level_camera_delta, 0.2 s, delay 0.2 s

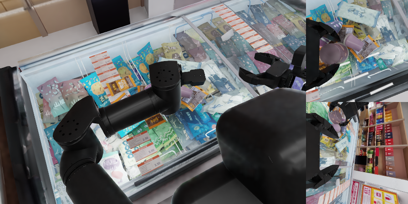R 334 585 523, -65 26 71, 74 0 67, 94. L 69 734 437, 12 99 13, 11 11 -99, 84. Camera 757, 0 86 51, 100 0 0

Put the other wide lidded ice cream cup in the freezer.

L500451503501500500493
